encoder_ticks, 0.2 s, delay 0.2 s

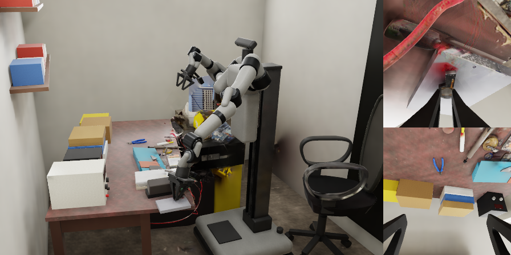R joints 51 82 115 -138 25 -68 -92, 274 -246 329, 56 1 -83, -3 100 -1, 89. L joints -55 32 -57 -27 -88 -42 -9, 527 435 29, 31 15 -94, -43 90 1, 12. Camera 925 1694 822, -33 -88 -34, -94 35 0
2628,2982,3357,480,2328,1274,1002,89,1422,2407,1405,1742,1042,1575,1947,12

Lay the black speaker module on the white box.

2628,2982,3357,480,2328,1274,1002,89,1423,2406,1410,1743,1039,1574,1946,24
